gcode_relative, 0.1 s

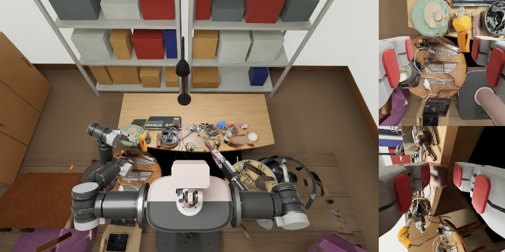R 444 -207 3, 82 42 -38, -35 -15 -93, 46. L 423 405 312, 30 -1 -96, -4 -100 0, 105. Camera -88 9 1494, 46 -1 -89, 0 -100 1

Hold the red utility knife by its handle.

T1 G91 G1 X1.1 Y0.1 Z1.1 A0.0 B-0.2 C0.0 S15.5
T2 G91 G1 X0.0 Y0.0 Z0.0 A0.0 B0.0 C0.0 S106.0
